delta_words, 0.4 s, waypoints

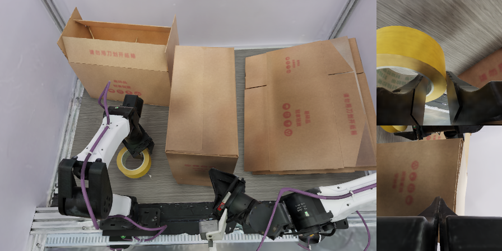R 30 659 211, -80 22 55, -9 -96 26, 0. L -198 876 362, -3 100 9, 79 -3 61, 24. Camera 963, -4 88 47, 100 5 0

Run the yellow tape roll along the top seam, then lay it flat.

R right 0 tipaway 0 L right 1 up 79 away 7 tipaway 14 cw 17 tipright 11 close 24
